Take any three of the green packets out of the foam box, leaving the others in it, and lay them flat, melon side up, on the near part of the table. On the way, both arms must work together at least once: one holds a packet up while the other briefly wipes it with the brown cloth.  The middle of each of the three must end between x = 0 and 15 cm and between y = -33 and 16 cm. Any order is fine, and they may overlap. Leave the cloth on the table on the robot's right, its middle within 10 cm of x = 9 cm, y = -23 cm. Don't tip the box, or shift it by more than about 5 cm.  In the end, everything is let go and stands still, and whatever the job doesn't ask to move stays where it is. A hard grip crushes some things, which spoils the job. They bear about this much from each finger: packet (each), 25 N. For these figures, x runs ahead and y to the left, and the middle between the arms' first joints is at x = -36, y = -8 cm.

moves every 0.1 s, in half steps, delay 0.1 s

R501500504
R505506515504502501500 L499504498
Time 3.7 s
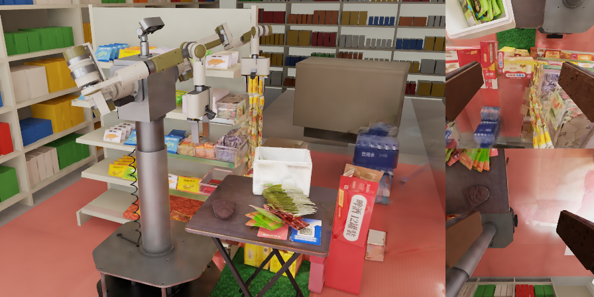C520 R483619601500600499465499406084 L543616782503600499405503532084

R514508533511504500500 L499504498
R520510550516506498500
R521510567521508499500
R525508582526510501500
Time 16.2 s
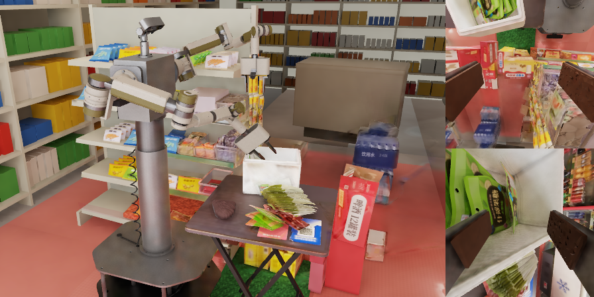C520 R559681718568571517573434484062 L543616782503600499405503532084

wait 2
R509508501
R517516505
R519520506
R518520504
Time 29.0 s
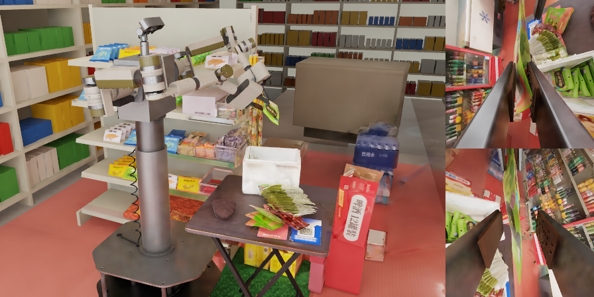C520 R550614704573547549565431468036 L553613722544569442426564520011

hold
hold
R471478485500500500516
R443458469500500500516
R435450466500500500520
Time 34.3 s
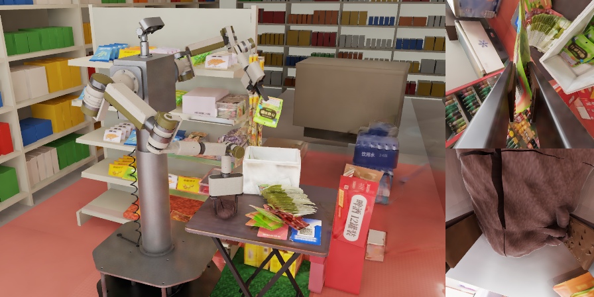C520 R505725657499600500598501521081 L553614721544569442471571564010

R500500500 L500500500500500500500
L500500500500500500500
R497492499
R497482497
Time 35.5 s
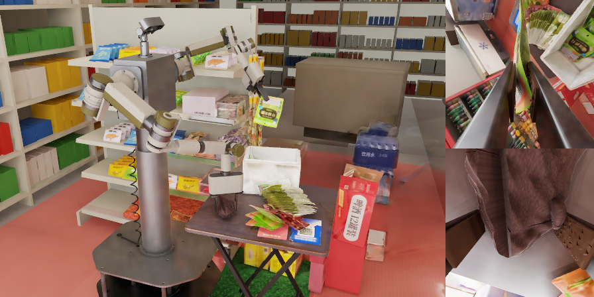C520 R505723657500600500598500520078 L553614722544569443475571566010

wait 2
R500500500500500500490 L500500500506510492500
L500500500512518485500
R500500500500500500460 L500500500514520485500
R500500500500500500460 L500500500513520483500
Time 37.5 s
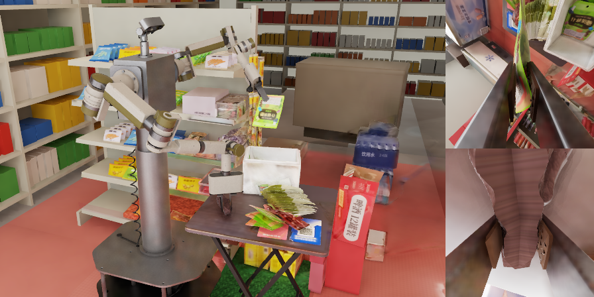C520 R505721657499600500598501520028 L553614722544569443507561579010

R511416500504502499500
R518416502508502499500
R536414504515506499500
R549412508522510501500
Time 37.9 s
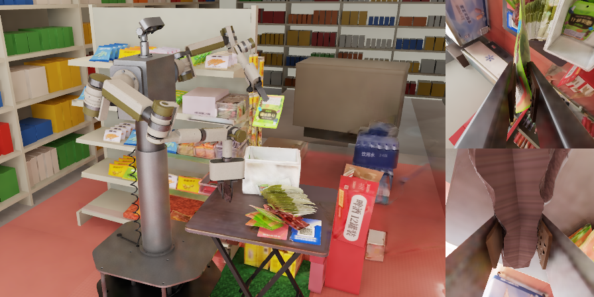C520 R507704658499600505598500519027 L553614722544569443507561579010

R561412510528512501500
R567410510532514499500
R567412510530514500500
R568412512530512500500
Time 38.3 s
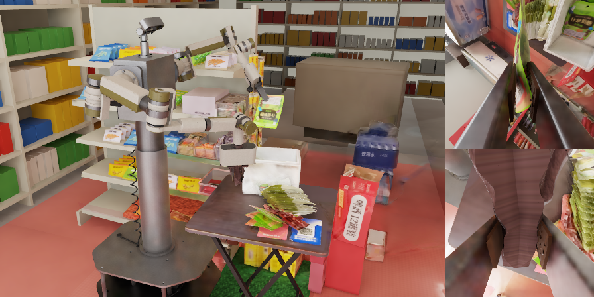C520 R519685661499596527600498510027 L553614722544569443507561579010

R569416520528512501500
R569418528526512501500
R570422537522510501500
R572428540519508500500
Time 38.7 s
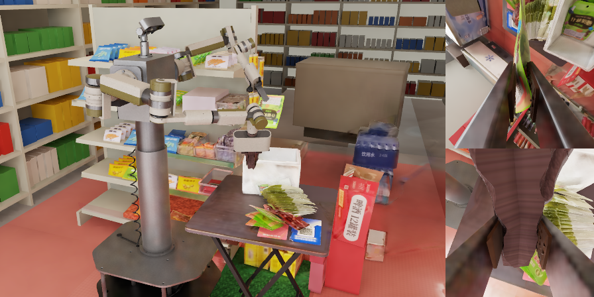C520 R535667666502589546600498500027 L553614722544569443507561579010

R573428544519508500500
R572426547520508502500
R573426544521508499500
R572428547521508499500
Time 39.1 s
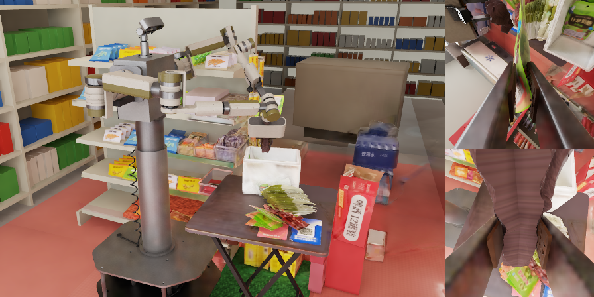C520 R550651675505580559600499493027 L553614722544569443507561579010

R540460528511504500500
R510492509
hold
hold
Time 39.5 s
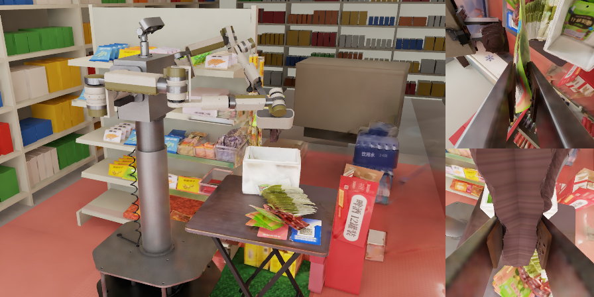C520 R558643680507576565600499490027 L553614722544569443507561579010

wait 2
R501506508
R502514518
R502518523
R502518523
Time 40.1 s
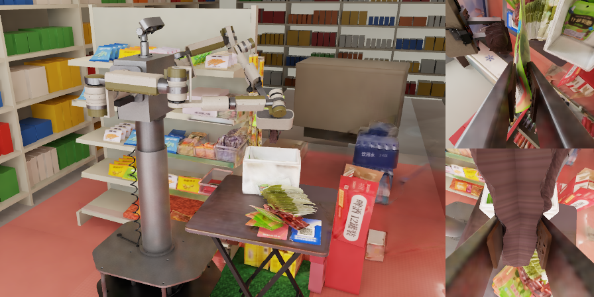C520 R558644682507576565600499491027 L553614722544569443507561579010

R502512516
R498504518
R495500521
R496500512
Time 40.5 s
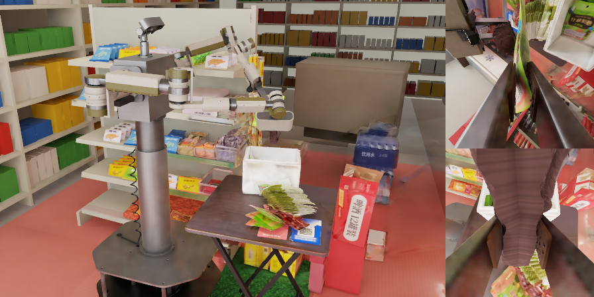C520 R558647685507576564599499490027 L553614722544569443507561579010

R489486517
R481472530
R479468531
R478468529
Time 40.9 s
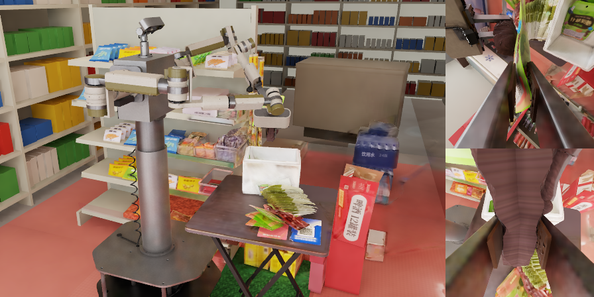C520 R555644690507576564599500489026 L553614722544569443507561579010

R488482515
R497494503
hold
hold
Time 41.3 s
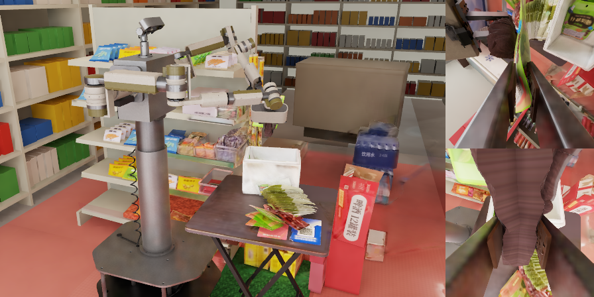C520 R553640693507576564599500490026 L553614722544569443507561579010

hold
R504508492
R510516486
R513520483498498501500
R510516486
R509516490
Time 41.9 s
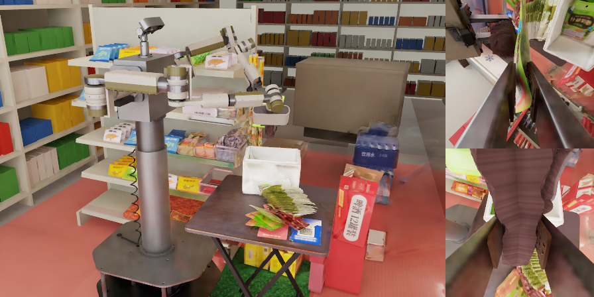C520 R555642691506576564600499491026 L553614722544569443507561579010

R510518486
R512520485
R512520485
R511518488
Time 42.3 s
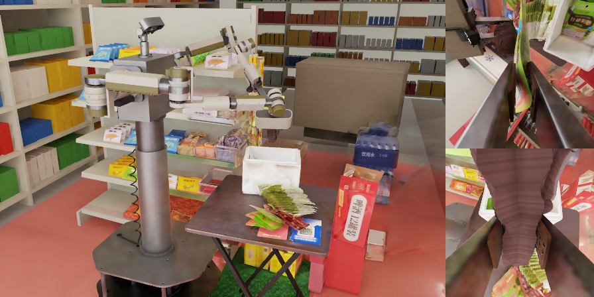C520 R557646688506576564600499491026 L553614722544569443507561579010

R495494510
R479470531
R475462532
R475460532
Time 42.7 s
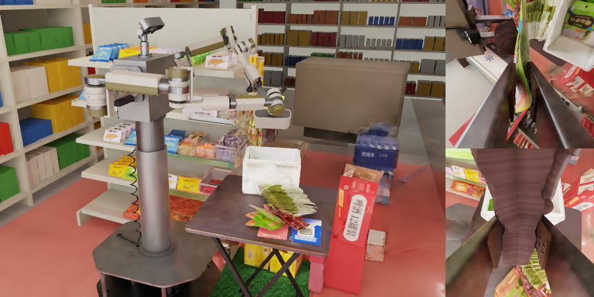C520 R555645690506577564600500490026 L553614722544569443507561579010

R483456495
R490454459
R494444434
R495438419
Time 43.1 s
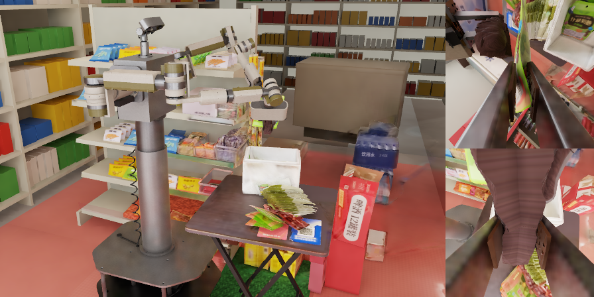C520 R552635688506577564600500491026 L553614722544569443507561579010

R500462451
R502490489
hold
hold
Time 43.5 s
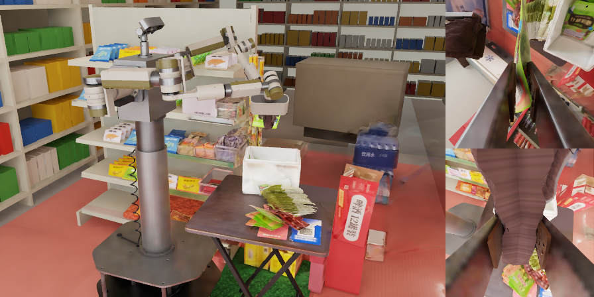C520 R551628679506577564600500491026 L553614722544569443507561579010

hold
hold
R498512494499502503500
R491546482491504505500
R481588464484506510500
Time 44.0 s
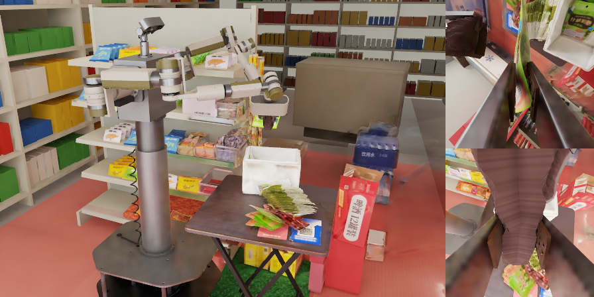C520 R551630679506578563600501490026 L553614722544569443507561579010

R467624448477508512500
R455650433471512514500
R447662421467512514500
R436668414464512513500
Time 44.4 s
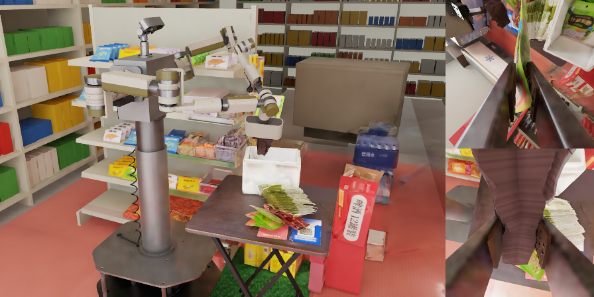C520 R543658666502589546598507482026 L553614722544569443507561579010

R429666413465512510500
R426656411467510508500
R426642418468508505500
R430624427471506502500
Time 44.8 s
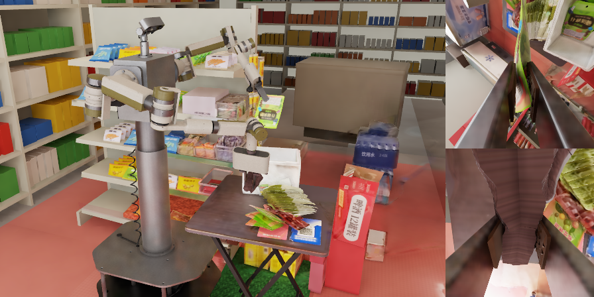C520 R529693647499598520596507471026 L553614722544569443507561579010

R436600438475504500500
R448578448480504498500
R463554467487502498500
R476532481492502501500
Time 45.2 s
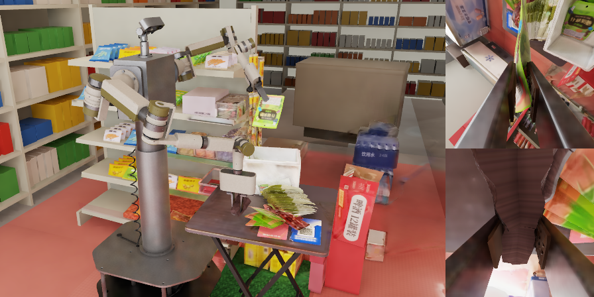C520 R517713636500600503595501469026 L553614722544569443507561579010

R491512493
hold
hold
hold
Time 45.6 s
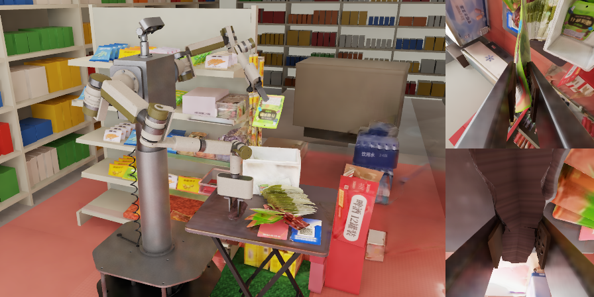C520 R515715634500600501595500468026 L553614722544569443507561579010

hold
R499512498
R499524498
R499522498
R498518501
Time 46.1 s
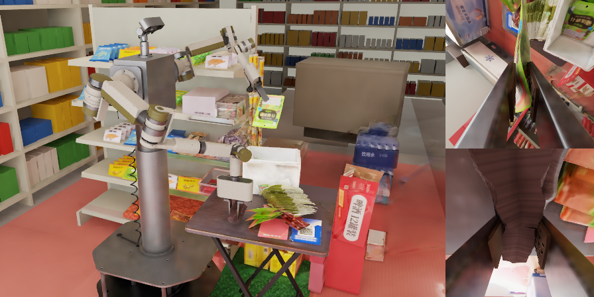C520 R515718633500600500595500467025 L553614722544569443507561579010

R499520503
R501512502500500500535
R500502500500500500535
R500500500500498500514
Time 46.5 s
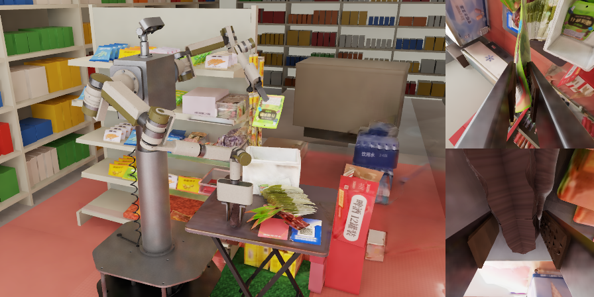C520 R514722633500600500594500467053 L553614722544569443507561579010

hold
hold
hold
R500486500500500500520
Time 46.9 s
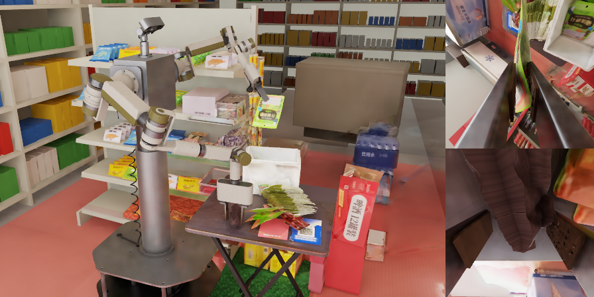C520 R514722633500600500594500467060 L553614722544569443507561579010

R500472500500500500520
R502450499501500497508
R500430500
R501412497
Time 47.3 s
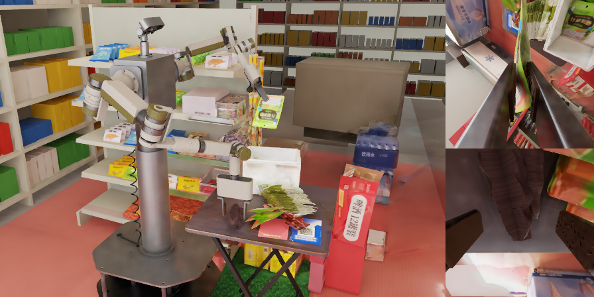C520 R514712633501600501594500467083 L553614722544569443507561579010

R504402499
R506442498
R504486499
hold
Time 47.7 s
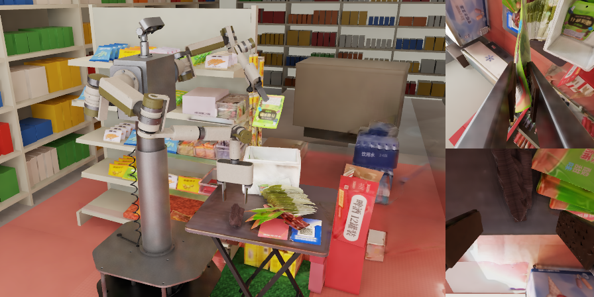C520 R515699633501600501594499467083 L553614722544569443507561579010

hold
hold
R512498498497500499477
R523496494496500495477
R528496494497500492493
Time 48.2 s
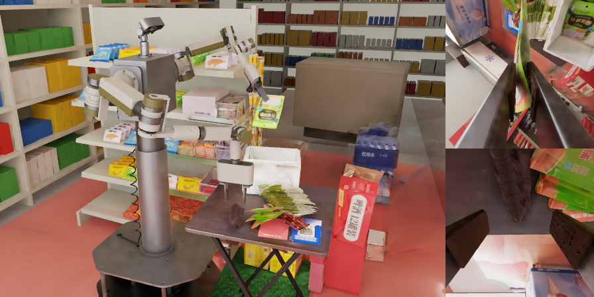C520 R516699632502600500594498467065 L553614722544569443507561579010

R527496493497500492500
R525496493498500494500
R525494493498500494500
R527494493497500492500
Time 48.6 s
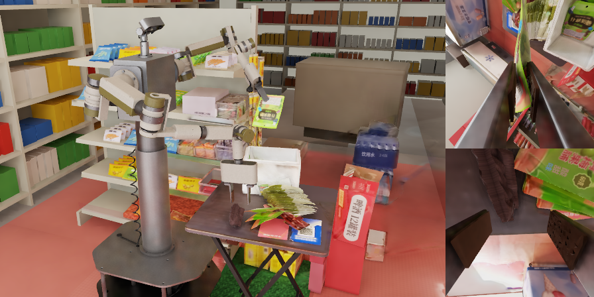C520 R521699631507600498594493467062 L553614722544569443507561579010

R525496493497500492500
R525496493497500492475
R527496493497498492475
R525496493498498494492
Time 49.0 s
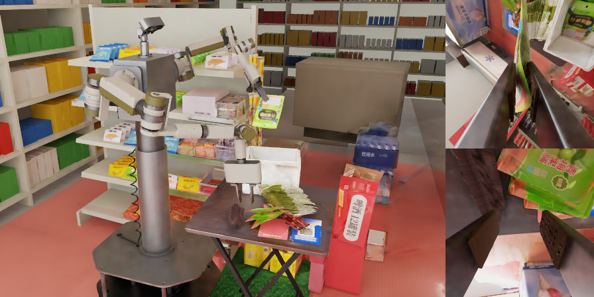C520 R527698629512599496594487467042 L553614722544569443507561579010

R525494493498500494500
R527494493497500492500
R528496494497500492500
R526496495497500492500
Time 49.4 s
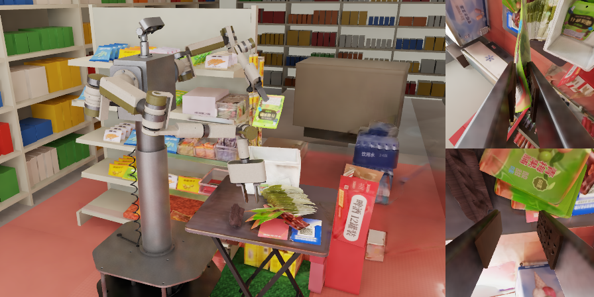C520 R533697628518598494593481468038 L553614722544569443507561579010

R523496494497500492500
R513498495
R513498495499500498476
R518496496499500496476
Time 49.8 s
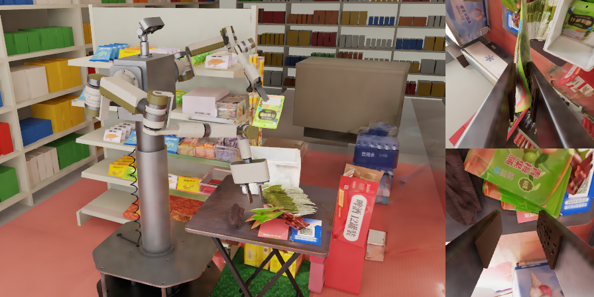C520 R537696626522597493592477468030 L553614722544569443507561579010

R518496496498500494492
R516498497
R516498497497500497500
R514496497
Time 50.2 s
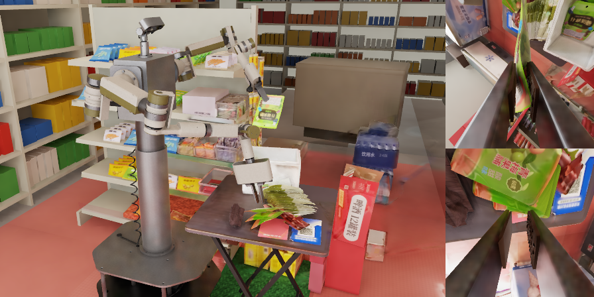C520 R541696625525597491591474468015 L553614722544569443507561579010

R512498498499500496500
R512498498
R508498499
R508498499499498498500
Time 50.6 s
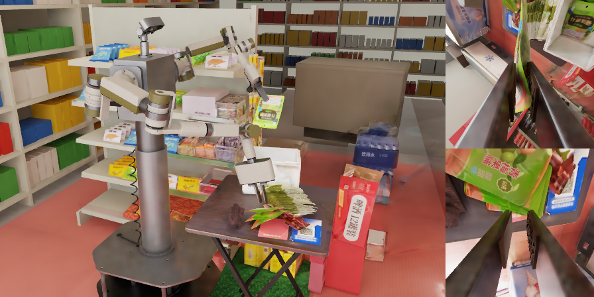C520 R544695624527596490590471468015 L553614722544569443507561579010

R509498497
R508498497499500498500
R506498498
R506500498499500498500
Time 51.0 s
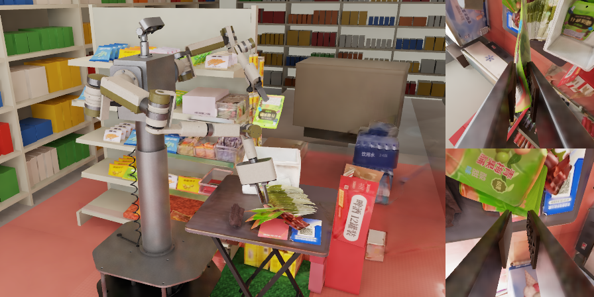C520 R545695624528595490590470469015 L553614722544569443507561579010

R506500500
R504500501
R504498501499500498500
R504498499
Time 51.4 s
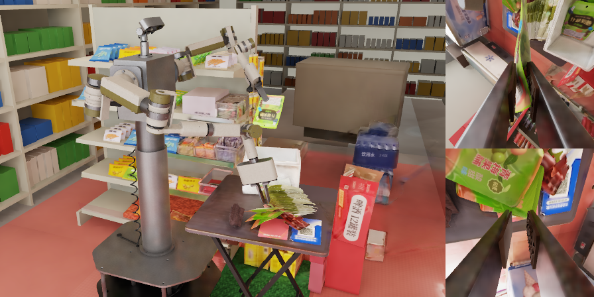C520 R547695624529595489590469469015 L553614722544569443507561579010

R504500499
R506500498499500498500
R504498501
R504498499
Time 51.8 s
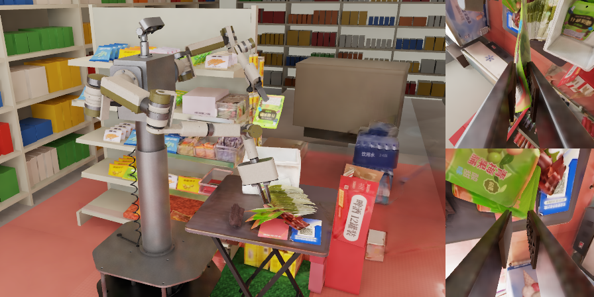C520 R548694623530595489589468469015 L553614722544569443507561579010

R506500498
R504500501499500498500
R504498501
hold
